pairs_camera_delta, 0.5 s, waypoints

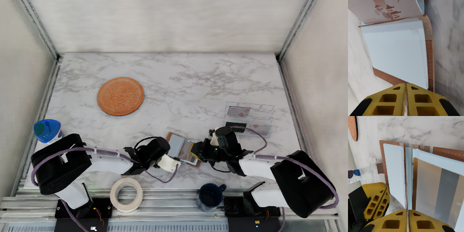R 70 139 974, -76 2 65, 52 62 58, 0. L -39 133 996, 35 -12 93, -43 86 27, 0. Camera 944, 1 -51 -86

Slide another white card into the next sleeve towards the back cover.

R: position x=+1 y=-8 z=-3 rotation rx=+2.2 ry=+0.8 rz=-0.5 grip=-1 | L: position x=-2 y=+9 z=+10 rotation rx=-1.5 ry=-1.5 rz=+1.3 grip=+1
